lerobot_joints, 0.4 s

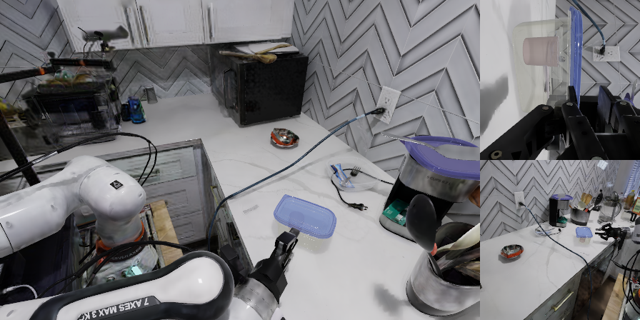R joints 27 -81 -100 -147 10 144 -19, 390 -283 87, 87 50 -6, 6 3 100, 29. Camera 114 -558 577, 36 74 -57, 90 -44 -1
{"j1.pos": 27.5, "j2.pos": -81.4, "j3.pos": -100.2, "j4.pos": -146.6, "j5.pos": 9.8, "j6.pos": 143.6, "j7.pos": -18.7, "grip.pos": 32}

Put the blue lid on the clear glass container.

{"j1.pos": 24.6, "j2.pos": -79.1, "j3.pos": -98.2, "j4.pos": -145.7, "j5.pos": 11.4, "j6.pos": 138.1, "j7.pos": -18.5, "grip.pos": 46}
